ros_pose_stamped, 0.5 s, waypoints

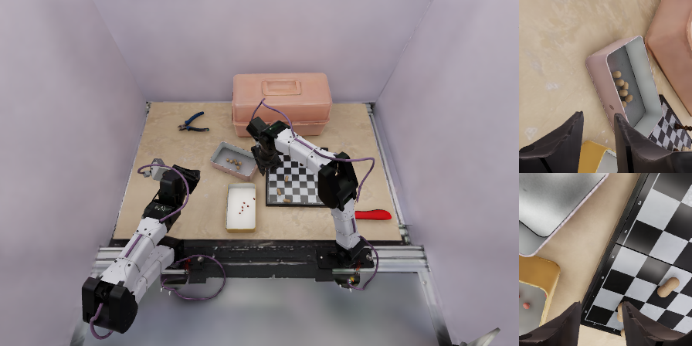R 320 -27 94, 18 9 -98, 36 -93 -2, 35. L 280 247 138, 87 5 -49, 42 -57 71, 27. Camera -161 12 962, 48 -1 -88, -1 -100 1
right_pose: {position: {x: 0.3202, y: -0.0272, z: 0.0943}, orientation: {x: -0.978, y: -0.183, z: -0.096, w: 0.029}}
right_gripper: {position: 0.0349}
left_pose: {position: {x: 0.2795, y: 0.2470, z: 0.1375}, orientation: {x: 0.758, y: 0.411, z: 0.457, w: 0.218}}
left_gripper: {position: 0.0275}

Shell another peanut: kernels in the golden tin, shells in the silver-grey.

right_pose: {position: {x: 0.2757, y: -0.0688, z: 0.0695}, orientation: {x: -0.987, y: -0.159, z: 0.011, w: -0.008}}
right_gripper: {position: 0.0356}
left_pose: {position: {x: 0.2795, y: 0.2470, z: 0.1375}, orientation: {x: 0.758, y: 0.412, z: 0.458, w: 0.217}}
left_gripper: {position: 0.0282}
